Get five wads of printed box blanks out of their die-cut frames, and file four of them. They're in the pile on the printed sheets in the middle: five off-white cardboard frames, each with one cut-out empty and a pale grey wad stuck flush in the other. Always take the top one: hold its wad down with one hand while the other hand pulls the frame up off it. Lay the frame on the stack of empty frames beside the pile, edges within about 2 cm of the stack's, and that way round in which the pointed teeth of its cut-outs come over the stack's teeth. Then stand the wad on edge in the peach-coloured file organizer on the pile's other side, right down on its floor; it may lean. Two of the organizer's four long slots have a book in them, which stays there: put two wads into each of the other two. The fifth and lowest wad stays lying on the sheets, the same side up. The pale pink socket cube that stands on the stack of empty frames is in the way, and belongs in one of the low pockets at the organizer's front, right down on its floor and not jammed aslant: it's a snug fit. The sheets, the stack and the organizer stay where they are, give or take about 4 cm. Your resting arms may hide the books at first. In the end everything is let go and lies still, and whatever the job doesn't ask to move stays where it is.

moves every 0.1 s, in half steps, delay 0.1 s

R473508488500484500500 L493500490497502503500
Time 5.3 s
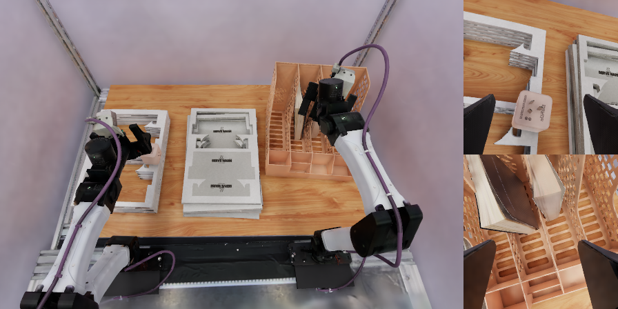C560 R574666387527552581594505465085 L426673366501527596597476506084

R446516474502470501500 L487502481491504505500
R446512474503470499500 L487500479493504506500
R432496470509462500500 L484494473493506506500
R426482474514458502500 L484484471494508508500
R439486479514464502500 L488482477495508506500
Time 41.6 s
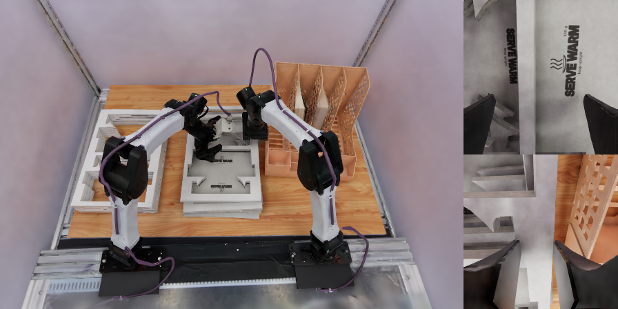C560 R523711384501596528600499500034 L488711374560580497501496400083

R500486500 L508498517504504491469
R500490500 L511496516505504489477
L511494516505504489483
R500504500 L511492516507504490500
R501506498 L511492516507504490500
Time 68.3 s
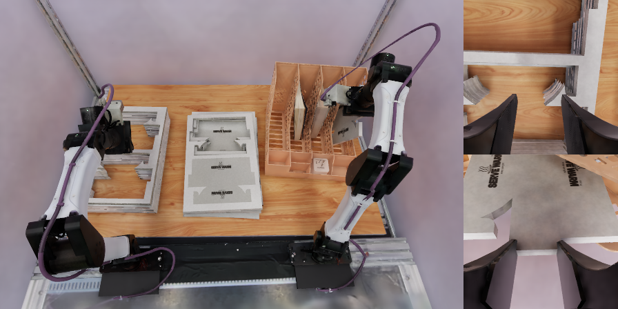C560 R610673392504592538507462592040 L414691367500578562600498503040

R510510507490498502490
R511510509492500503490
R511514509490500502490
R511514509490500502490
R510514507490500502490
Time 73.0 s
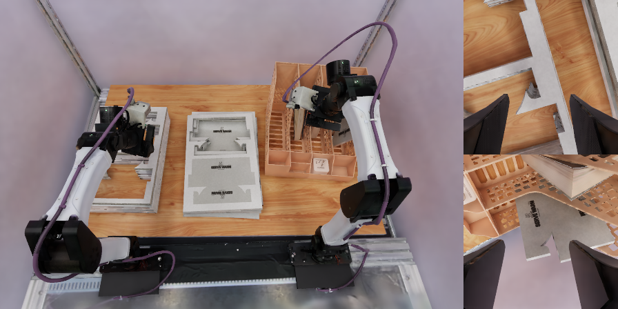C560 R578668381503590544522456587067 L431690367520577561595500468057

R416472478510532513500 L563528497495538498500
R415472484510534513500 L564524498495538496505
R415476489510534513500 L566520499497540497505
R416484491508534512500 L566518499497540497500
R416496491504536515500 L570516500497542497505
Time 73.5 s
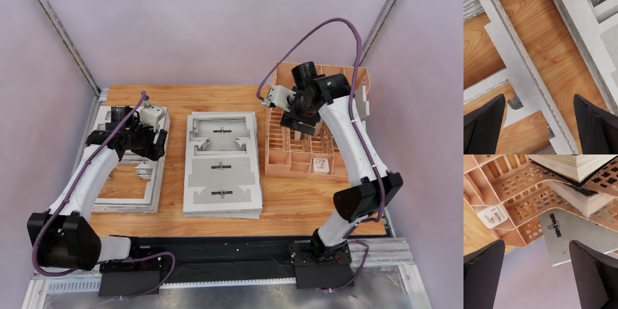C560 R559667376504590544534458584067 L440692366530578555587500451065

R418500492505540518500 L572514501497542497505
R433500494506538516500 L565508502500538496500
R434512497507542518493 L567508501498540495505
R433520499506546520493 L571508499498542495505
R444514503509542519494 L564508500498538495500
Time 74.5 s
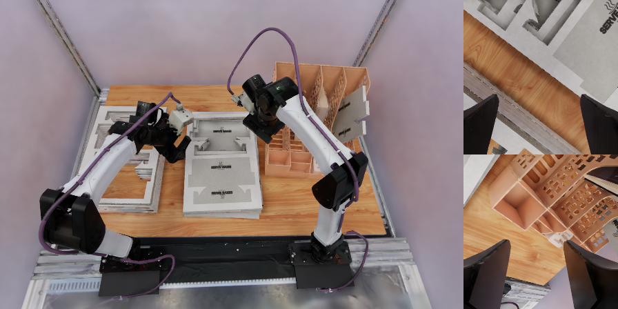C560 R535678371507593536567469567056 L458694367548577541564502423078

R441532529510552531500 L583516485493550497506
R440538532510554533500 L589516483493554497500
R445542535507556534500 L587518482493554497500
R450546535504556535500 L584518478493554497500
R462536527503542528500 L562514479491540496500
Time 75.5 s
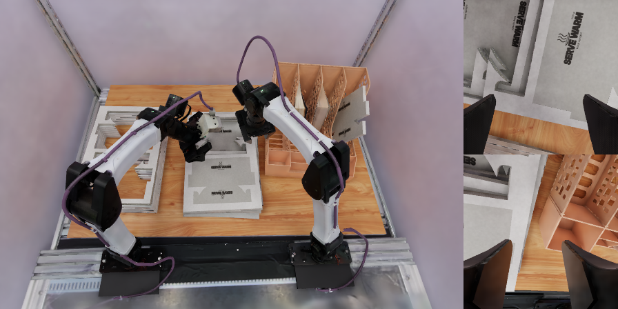C560 R524693376504595532596488525052 L479696368560578518525503403083

R479516522503522517500 L536514474488524497500
R481514522503522517500 L538512478488524497500
R483516523502520514500 L540516474488524497500
R484516521502520514500 L538516473488524497500
R484516521502520514500 L536516472489524495500
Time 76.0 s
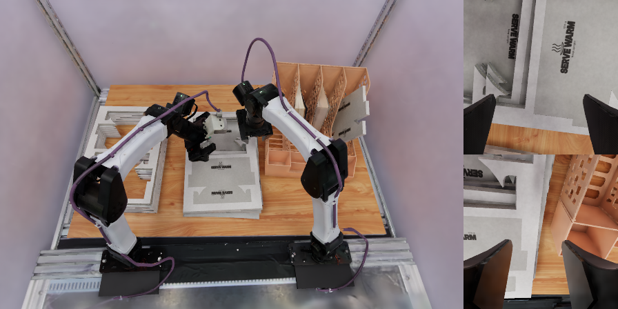C560 R522697378502595531599493514052 L483697368561579513516504401083

R485512519502518514500 L533514475489522495500
R487506518503514512500 L528514475489518495500
R488504517504510511500 L524512476488514497500
R491504516503506508500 L522512475486512496500
R492502514504506506500 L519512476486510496500
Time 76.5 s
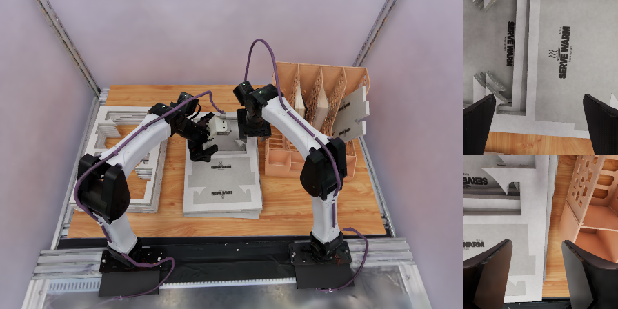C560 R521698379501595531600497508052 L485697368561579509510504401083

R492500514504504506500 L519514478486510496500
R492500514504504506500 L518514475486510496500
R492500512504504506500 L516514479488508497500
R496500509 L512508483493506497500
R498500505 L506500492
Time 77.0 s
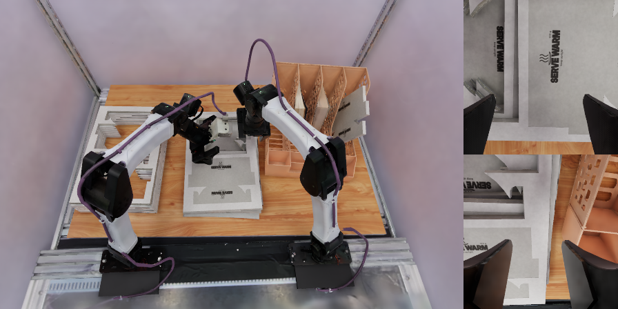C560 R520699380499595532600499506052 L487699365562578503507499400083

hold
hold
hold
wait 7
R503528499 L499528502
R504554500 L499556502
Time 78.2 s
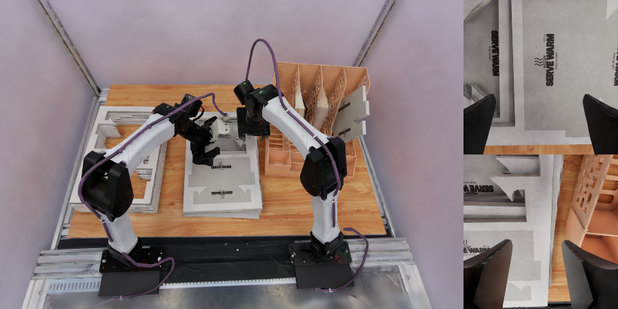C560 R520699380499595532600500505052 L488699364563578502506498400083

R504568500 L499572502
R498552510505500502500 L498574504
R491532520513502506500 L503562512
R490522522513502506500 L505556513
R492514518511500505500 L506544511
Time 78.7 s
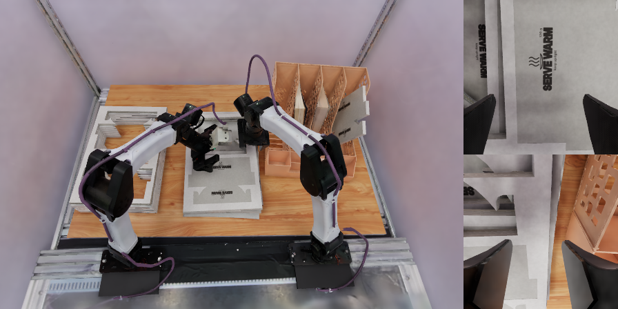C560 R522712378501596528600497505052 L487708363563578501506496400083

R493508516509500504500 L502540510
R494508515509500504500 L501536507
R495510511507500503500 L498538505
R498508510505500502500 L499538502
R498504510505500502500 L497538501
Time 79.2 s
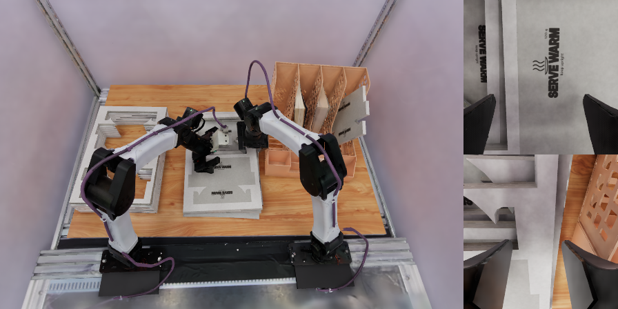C560 R521718379500595530600498505052 L488713364563577502506498400083

R498506510 L497538501
R499510508 L497540501
R499508506 L497534501
R499502506 L499528502
R499500506 L499522502
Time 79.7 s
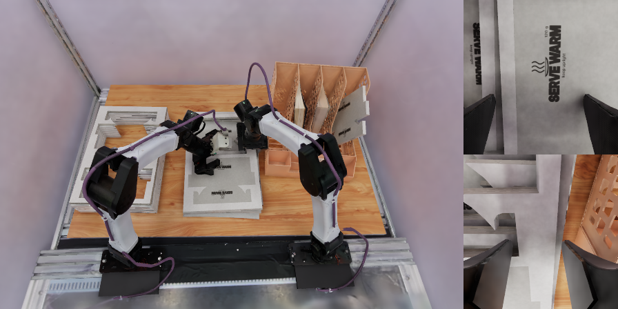C560 R521719379499595531600499505052 L487716364563577502505498400083

R499498506 L499522502
R499498506 L498522499
R500498504 L498522499
R500498504 L498520499
R500498504 L498520499
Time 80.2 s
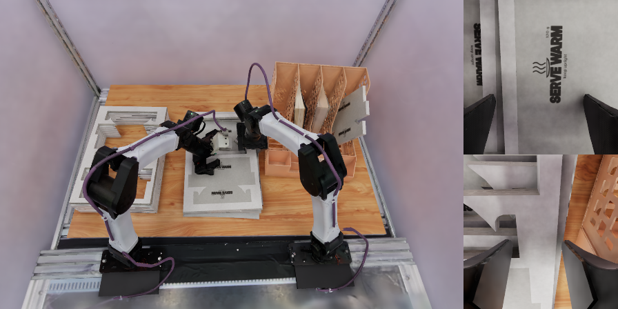C560 R521719380499595532600499505052 L488717364564577503505499400084

L498518499
L498516499
L498514499
L498514499
L496512498
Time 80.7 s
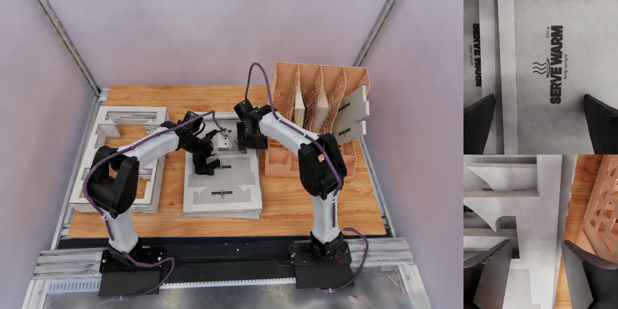C560 R521719380499595532600499505052 L488717364564577502505498400084

L496514498
L496512500
L496512500
L496512500
L496512500
L496512500
L496512500
R500498500500500500460 L496516498
R500498500500500500460 L494518499
R500498500500500500460 L494518499
R496498500501500503467 L494518499
R496498500501500503467 L494516499
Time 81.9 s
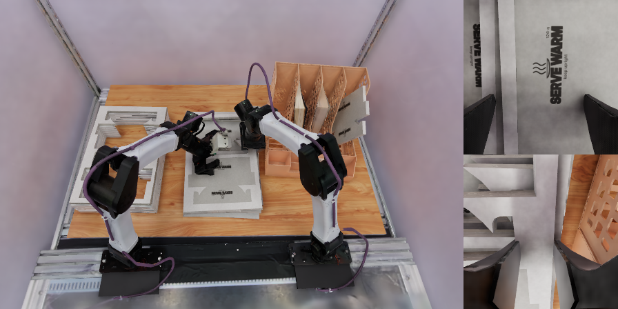C560 R521719380500595532600498505034 L488717364565576502505498400084

R496498500501500503467 L494516499
R496494500 L491516500
R496488500 L491516500
R496484500 L491516500
R496480500 L494516499
R496472500499500502490 L494516499
R496466500 L494516499
R496460500497500501490 L492516499
R496452500495500502490 L494508499499500506500
R496446500 L496498500499500506500
R496450500 L494498499499500506500
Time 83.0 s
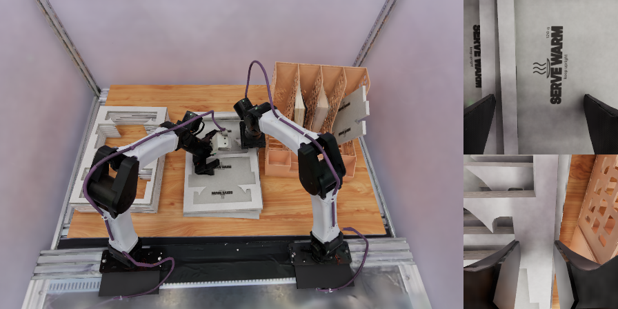C560 R522717380501595530600497505034 L488717364565576502505498400084

R495460502 L493498501501500507500
R496472500 L493498501499500506500
R496476500 L493498501499500506500
R494476504 L493498501499498506500
R491476505502500505490 L493498501499498506500
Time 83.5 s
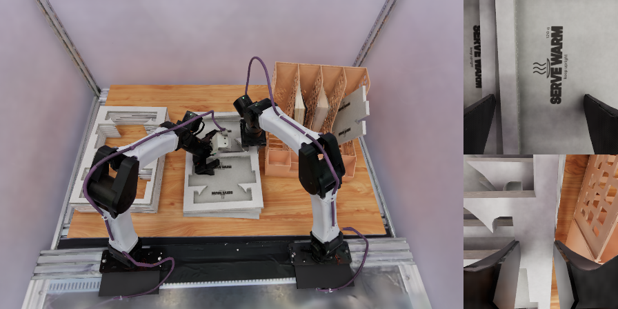C560 R522715380502596529600496505034 L488717364565576502505498400084

R491478505502500505490 L493498501501500507500
R492482503 L493498501501500507500
R496492498 L493498501501498507500
R498496495 L493498501
R497498497 L493500501
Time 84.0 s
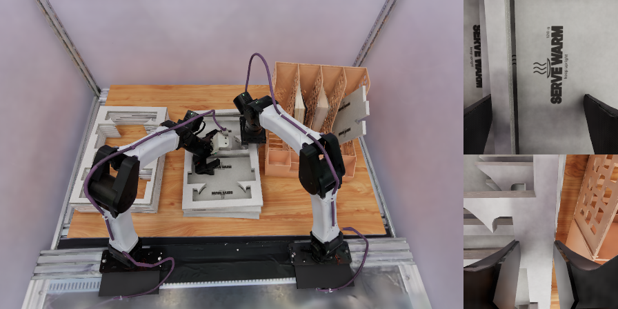C560 R521712381501595530600497504034 L488717364564577501505498400084

R496498498 L494500499
L494500499
L496500498
hold
hold
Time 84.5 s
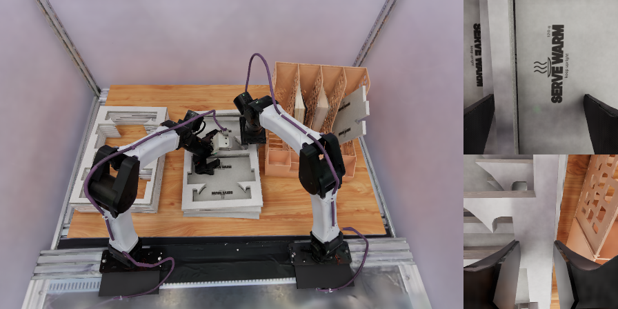C560 R521712380501596529600498505034 L488717364563577502505498400084

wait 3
R500498500501500503490 L499478502
L498462504
L500450509
R503498499500500504490 L506456516
L514464522502504490500
R503500499 L517474530503504488500
R503500497 L517486530501504487500
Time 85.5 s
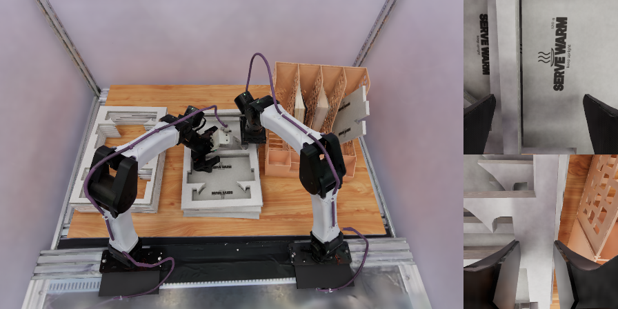C560 R521712381499596529600500504034 L486713365559581502507498400084

R502504496 L517490531501504487500
R500504496499498502490 L517490530501504487500
R502504496 L518484528502504486500
L521486522502504486489
L519490517502504486489
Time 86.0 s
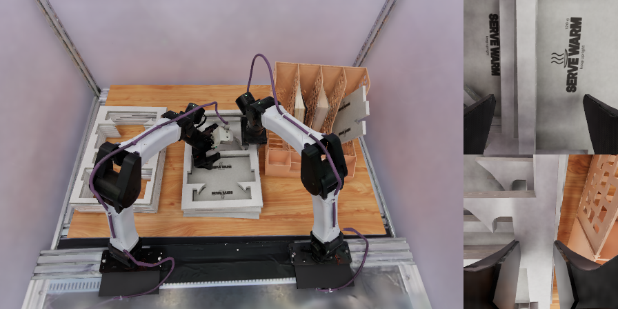C560 R521713380498596529600501504034 L486714368558581502507497400084

L518490513502504486469
L519486515502504486476
L519486515502504486483
L520486513503504484500
L520484513505504485500
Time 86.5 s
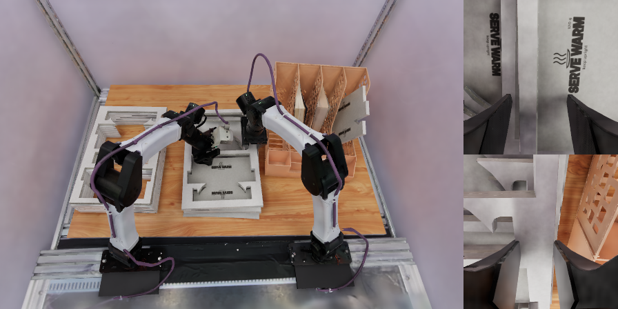C560 R521712380497596529600501505034 L486715369558582501507497400051

L518482513505504485500
L521482512504504486500
L518484508503504488460
L515490505501504492460
L507498499500502496461
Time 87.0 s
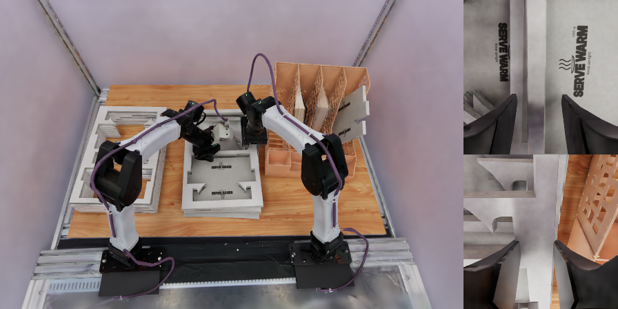C560 R521712380497596529600501505034 L487713371562579502506499400027

L502502496498500499487
L502502496498500499489
L502502496498500499489
L502502496498500499489
hold
hold
L502502496
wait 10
R500500500500500500519
R500500500500500500519
R500500500500500500518
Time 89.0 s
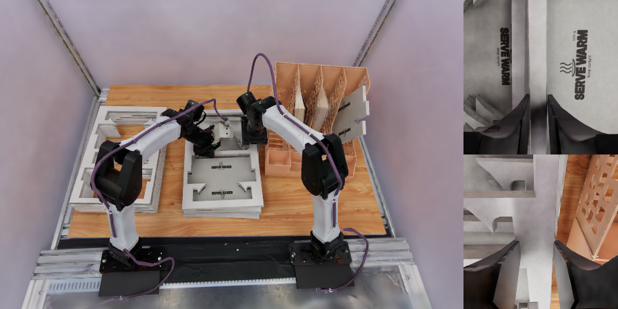C560 R521712380496596529600502505041 L488713371563578502505498400013

R504506502
R508514501497500492500 L501488503
R509516500497500492500 L501486503
R509516500497500492500 L501486503
R509486500497500492500 L501486503
R509456500497500492500 L501486503
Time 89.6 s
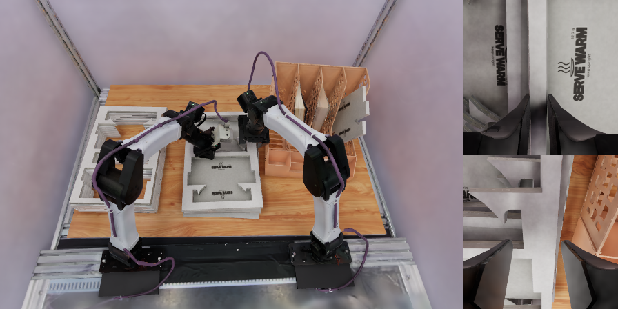C560 R520710380494595530600505505051 L488715370562578500505497400013

R509428500 L501488503
R513400495502500496500 L501448503503498499490
R521390483501500498500 L501410503503496499490
R527382473501500498500 L501378503503492497490
R528368471503500499500 L500360504505488498490
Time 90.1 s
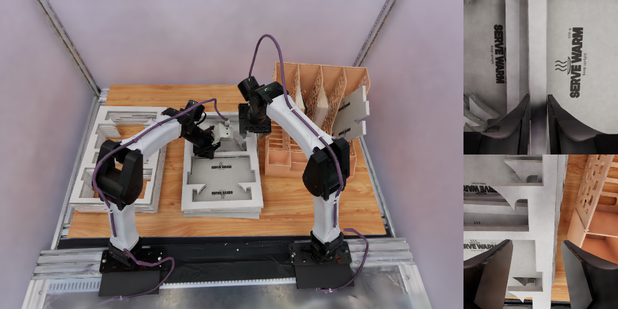C560 R520694381493594533600506505051 L488711370562578500505496400012

R527400468503490499500 L490388493504476500490
R524442465502478496500 L480424487501466503490
R522492460496470494500 L463464484498454505490
R515504461495462496500 L450490489497444507490
R508500466500460500500 L445502500499438508490
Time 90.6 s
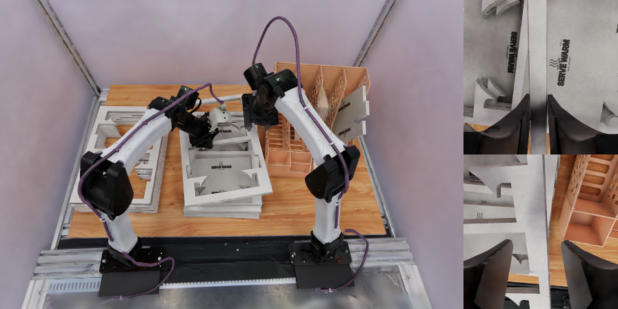C560 R523680377491593535599505512051 L486693369564576509519496402012

R501492474505458504500 L443498514506434507490
R496488479508458506500 L446492524511434505490
R496488481508456508500 L443488529514432504490
R493490482508456508500 L439486534515430505490
R493492482508456508500 L434488536515428506490
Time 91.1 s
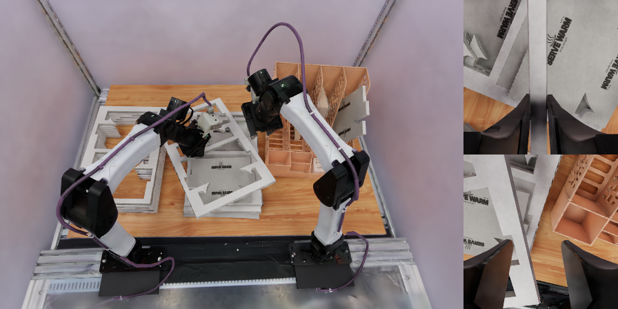C560 R524680372484593532594505533051 L478695363556579524548492413012

R494494480508456508505 L433490538515426506490
R494492480508456508505 L433490538515426506490
R494492480508456508505 L435490539515424506490
R491492481508454508500 L436490541515424506490
R492494479506454507500 L435488543517424505490
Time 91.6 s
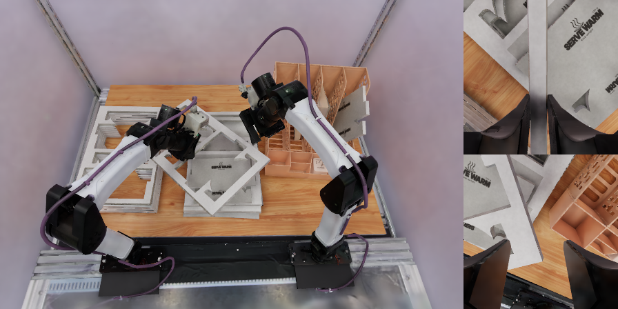C560 R524680368476592530584505554056 L469695362543581540575493434012

R493494477506454507500 L435488543517424505490
R493494477506456507500 L435488543518424508490
R494496475505456509500 L434486545518424508490
R494494475507456510500 L435486543518422508490
R492494474507454510500 L436488540518424508490
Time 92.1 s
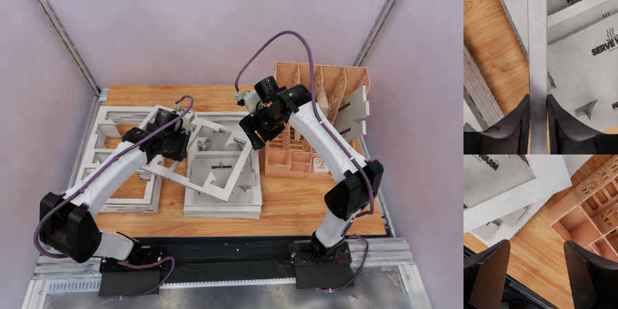C560 R524680364469592525570505571056 L461695363524582552593495465012

R491494476507454510500 L435488537517424510490
R491494476507454510500 L433488534517424512490
R492498474505456509505 L432490531514422513490
R492498473503456508505 L430488530514422513490
R493498471503456508505 L432488531513422515490
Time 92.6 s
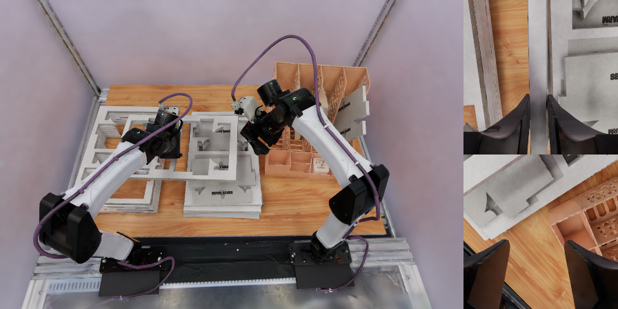C560 R524680360462590519552504585059 L454696364504582557600495500012

R494498469503454508500 L432486535515422515490
R497500463501454507500 L433484538514422517490
R497498462499454508500 L429484536514422517490
R496498461499454508500 L426484533513422519490
R496500459499454508500 L425486530513422521490
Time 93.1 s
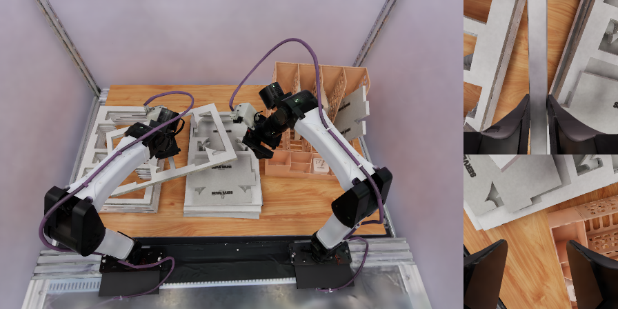C560 R523680357457589513531501595062 L449696365484584553594496535012

R496502459499454508500 L417486529512422523490
R497500457499454508500 L411488528511422525490
R497500457499454508500 L404488525512422527490
R497500457499454508500 L403488522511424529490
R495524463497466507500 L397488520509426530490
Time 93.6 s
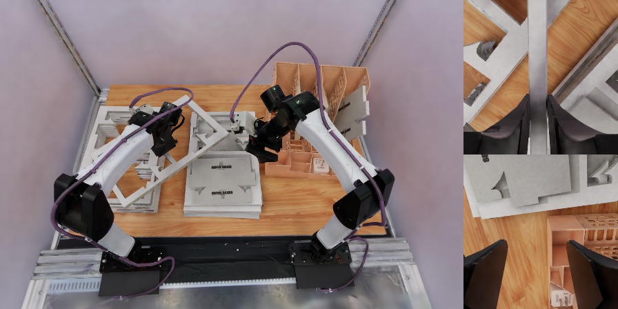C560 R523680353454589505509499600062 L442696366467585541574496567012

R490546469495476506500 L393490520508428532490
R487566475495484506500 L380492519505428533490
R479568488499490508500 L370494517504430535490
R476542496501492512500 L390492512504448535490
R472532499503492512500 L393490509502456534490
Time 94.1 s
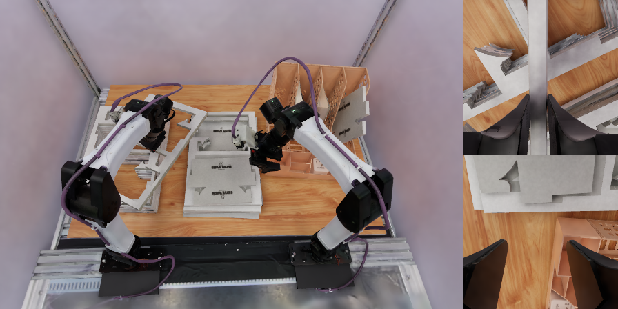C560 R525691349456590497500503600062 L431697369454586524543497590012

R474526499503492512500 L400488508502464536490
R477532492501494512500 L402488513501468533490
R481528489500494511500 L406490511500472535490
R480524491500494511500 L416492506497478536490
R479518493500494511500 L429490503497484536490
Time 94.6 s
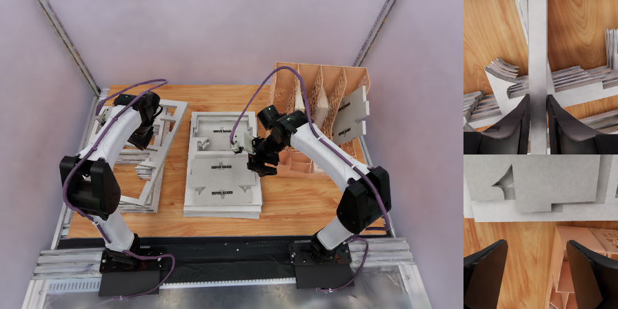C560 R524698350455589499499501600062 L422698370451586516524496597012

R480516491500494511500 L432488505497486536490
R481518489498494510500 L430486504497486536490
R482518487496494509500 L429486503497486536490
R482516487496494509500 L429486503495488535490
R482518486496494509500 L429488501495488535490
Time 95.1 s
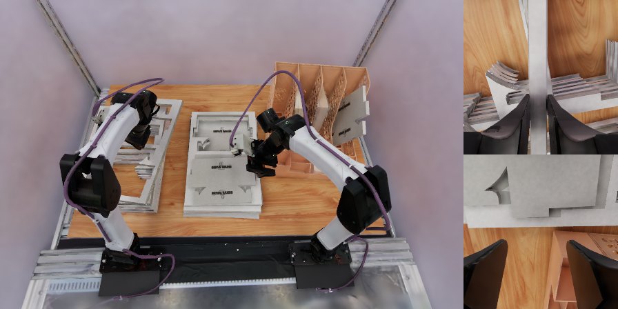C560 R523701351454589500498499600062 L420698371450586513519496598012

R482514486496494509500 L434488501495492535490
R483510484495494506500 L439488499495492535490
R482502486496494509500 L444488499495494535490
R485502485495494506500 L444488499495496535490
R487502485495496506500 L444488499495496535490
